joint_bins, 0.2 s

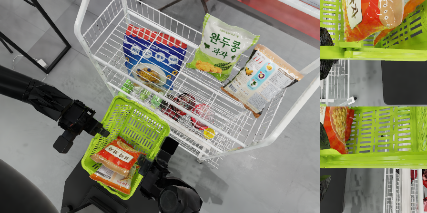R joints 0 -45 52 -109 -88 30 -46, 191 -113 -116, 15 22 -96, 7 -97 -21, 42. L joints -36 47 -95 -101 -71 -13 -44, 189 110 -142, 3 -22 -97, 12 97 -22, 7. Camera 191 -163 749, 24 15 -96, 52 -85 0

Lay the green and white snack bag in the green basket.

134 113 122 104 117 128 118 214 128 128 128 128 128 128 128 0
